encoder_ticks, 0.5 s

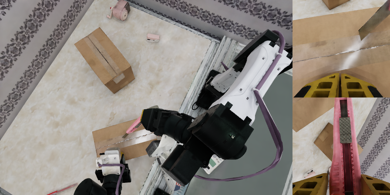R joints 76 93 101 -86 47 -39, 193 -37 296, 75 -4 -66, 63 35 69, 34. L joints -19 62 48 -39 26 27, 236 131 177, 34 -60 -72, -85 -52 3, 0. Camera 171 6 767, 11 -17 -98, -89 -46 -2
2908,3104,3194,1075,2582,1603,34,1830,2751,2595,1606,2348,2359,0

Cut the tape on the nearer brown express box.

2914,3093,3143,1131,2597,1661,0,1833,2773,2570,1593,2321,2363,0
